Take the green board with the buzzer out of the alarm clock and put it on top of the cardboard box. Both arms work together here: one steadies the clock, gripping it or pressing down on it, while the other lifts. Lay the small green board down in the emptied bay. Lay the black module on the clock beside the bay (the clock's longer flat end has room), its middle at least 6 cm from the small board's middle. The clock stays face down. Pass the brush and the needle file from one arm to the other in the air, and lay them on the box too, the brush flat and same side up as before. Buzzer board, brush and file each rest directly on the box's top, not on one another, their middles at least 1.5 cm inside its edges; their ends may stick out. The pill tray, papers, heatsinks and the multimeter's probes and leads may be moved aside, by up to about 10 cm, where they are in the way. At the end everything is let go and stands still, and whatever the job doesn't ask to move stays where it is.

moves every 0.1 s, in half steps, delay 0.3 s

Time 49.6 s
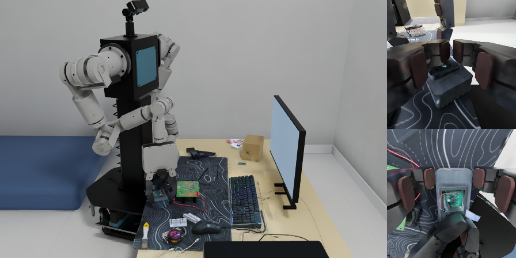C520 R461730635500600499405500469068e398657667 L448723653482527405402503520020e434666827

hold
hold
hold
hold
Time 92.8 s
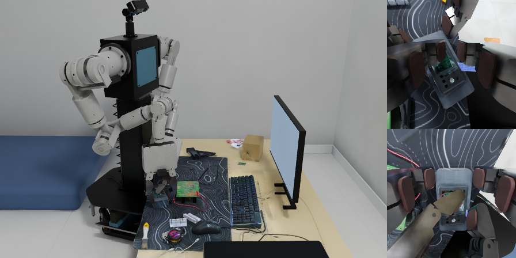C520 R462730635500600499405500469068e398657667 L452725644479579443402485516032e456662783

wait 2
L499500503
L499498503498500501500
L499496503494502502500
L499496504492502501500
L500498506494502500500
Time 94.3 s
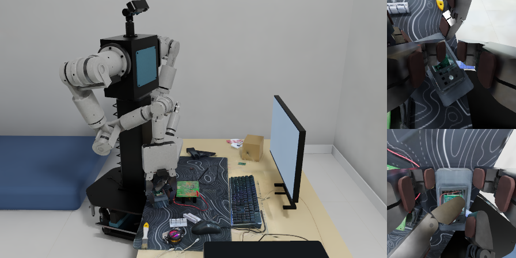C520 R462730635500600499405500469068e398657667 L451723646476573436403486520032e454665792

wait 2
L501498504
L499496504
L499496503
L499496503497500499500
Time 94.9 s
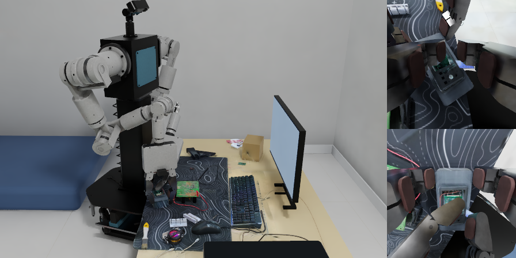C520 R462730635500600499405500469068e398657667 L451722647476572435403486520032e454666794

L499496503e482500502
L499498503e482498498
L498498501
L499498503498502501500
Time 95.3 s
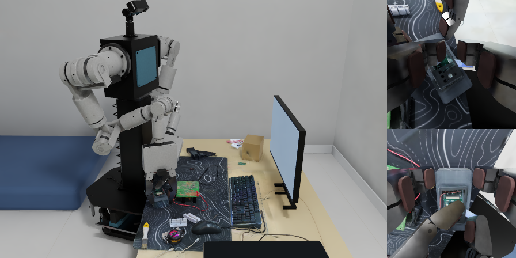C520 R462730635500600499405500469068e398657667 L451722648476571434403487521032e453666795

L499496503
hold
hold
hold
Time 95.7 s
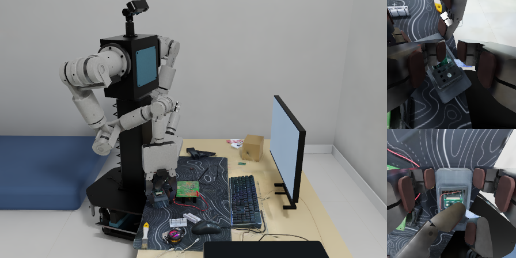C520 R462730635500600499405500469068e398657667 L451721648476571434403487521032e451666795

hold
L500502500
L503504501
L501502502496500501500
L501500504494502500500
L500500506494502500500
L499500504492500501500e483504523
L498500507485500501500e476506540
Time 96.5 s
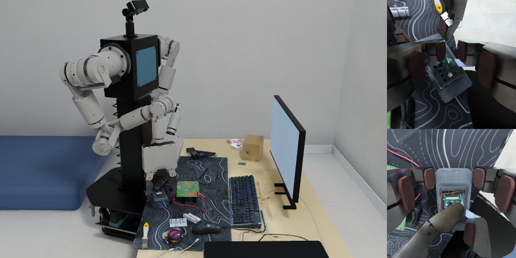C520 R462730635500600499405500469068e398657667 L451721648475569432403487522032e451666797

L498500507482500502500
L498504511482500502500
L500504511480500503500
L500506513482500502500
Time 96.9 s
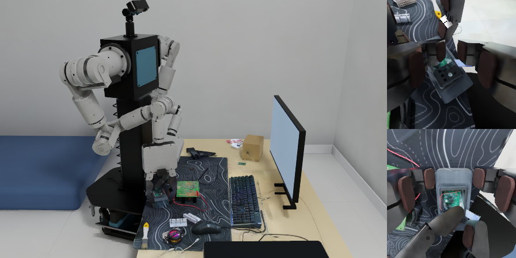C520 R462730635500600499405500469068e398657667 L451721649475563427404489524032e449668804

L500506513484500502500e484500544
L497506510484500502500e480498534
L501504508486498503500
L500506506492500501500
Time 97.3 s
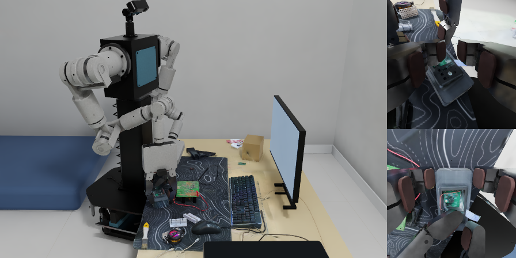C520 R462730635500600499405500469068e398657667 L451720650473551418404492526032e449669816

L499504504
hold
hold
hold
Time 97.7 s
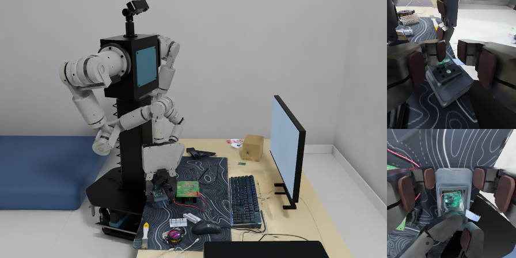C520 R462730635500600499405500469068e398657667 L450721652473544414404493527032e448669821

hold
R498500501500500500507
R500500500500500500507
R500498500 Le482498490
R500496500 Le477498489
R500488500
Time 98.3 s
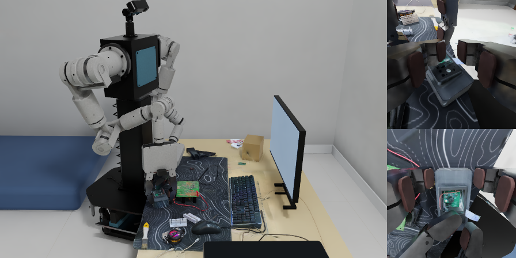C520 R461730635500600499405500469074e398657667 L450721652473544414404493527032e448669822

R500478500
R503478497500500500490 L502500495510500499500
R504480494497502499490 L503500490519500500500
R505488490495502498481 L505492479525500500500
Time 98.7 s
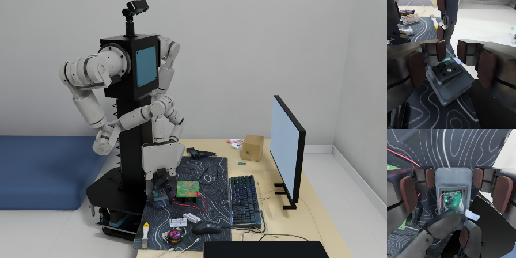C520 R461728635500600499405500469075e398657667 L450721652473544414404493527032e446669819

R504494488495502498486 L506492475533500497500
R500500494497502499506 L508490470530498496500
R500504500500500500484 L507492470525498498500
R500500500500500500515 L500500500500500500500
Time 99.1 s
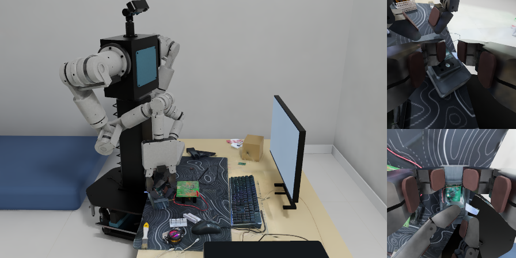C520 R462725634501600498405500470033e400657668 L451722650473558423404489525032e444668809

R500500500 L500500500500500500500
L498512507509500501500
L500494494
hold
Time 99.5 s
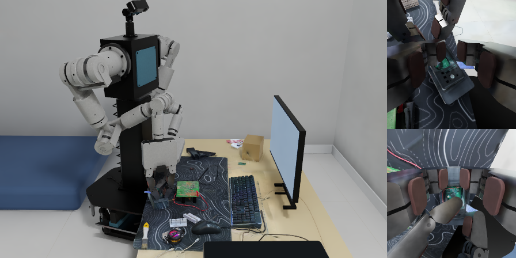C520 R462725634501600497404500471028e399657668 L452722647475566429403488523032e444666796

hold
hold
hold
hold
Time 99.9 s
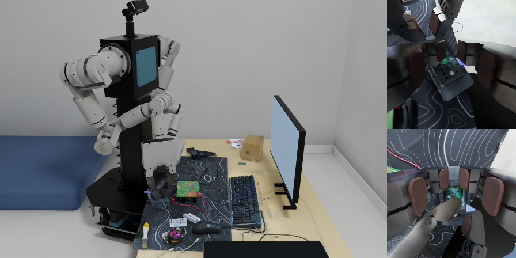C520 R462725634501600497404500471028e399657668 L452721646475567430403487522032e445665795

hold
hold
hold
hold
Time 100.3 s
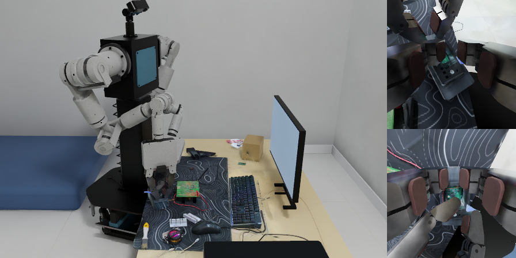C520 R462725634501600497404500471028e399657668 L452722647475568431403487522032e444665794

hold
R500502500500500500491 L500500494504498501500
R499506498500498500488 L500500489508498499500
R497504499 L502498487510500499500e532494470
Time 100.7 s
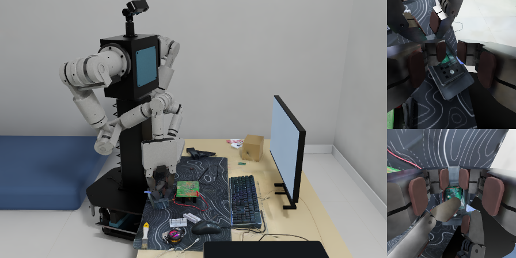C520 R462725634501600497404500471028e399657668 L452722647475568431403487522032e445665794

L503496484510500499500e544494470
L507498491
L503498497
hold
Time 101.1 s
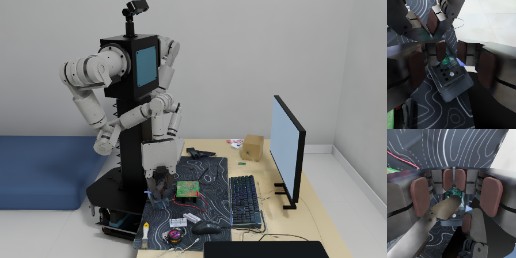C520 R462726633501600497404500471017e399657668 L452722645476572435403486521032e447664790

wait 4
R500502500
R500504500
R500506500
R500508500
R500508500
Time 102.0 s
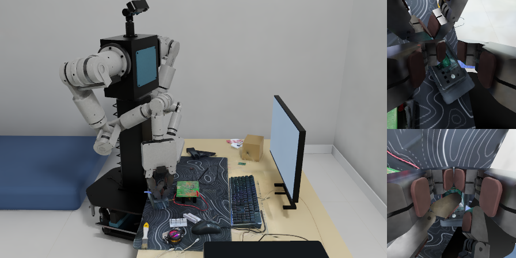C520 R462726633501600497404500470017e398657668 L453722644476573436403486521032e450664788

R500508500
R500508500
R498506501
R498506501
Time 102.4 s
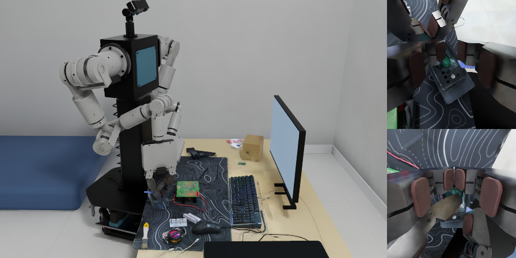C520 R462727633502600497405501470017e398657668 L453722644476573436403486521032e450664788

R498506501
R500506500
R500506500
R500504500
R500500500
R500500500
R495502498
